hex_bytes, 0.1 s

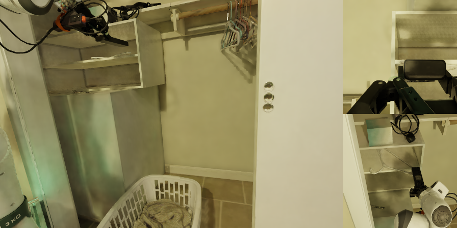R -295 -199 820, 27 52 81, -95 0 32, 50. Camera 859, -2 22 98, 100 8 0

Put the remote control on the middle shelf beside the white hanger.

7A78188A181B7F7815E31
